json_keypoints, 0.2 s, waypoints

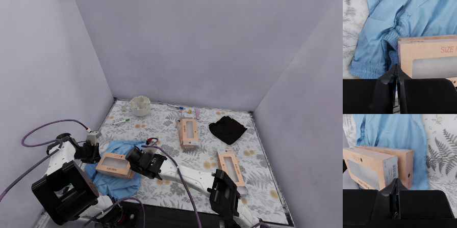R 206 260 92, 45 47 -76, -9 -82 -56, 0. L 221 456 82, 46 -24 -85, -10 -97 22, 0. Camera -42 64 805, 66 4 -75, 10 -99 3
{"right": {"points": [152.1, 203.6, 182.7, 206.7, 268.5, 97.2, 205.0, 252.0, 86.0]}, "left": {"points": [166.0, 484.6, 184.4, 220.5, 445.9, 84.3, 222.5, 465.3, 79.8]}}

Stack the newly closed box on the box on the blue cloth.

{"right": {"points": [153.4, 199.8, 174.1, 208.6, 259.4, 85.2, 206.9, 242.4, 75.0]}, "left": {"points": [167.2, 487.6, 188.1, 222.7, 453.6, 86.8, 224.7, 473.2, 83.3]}}
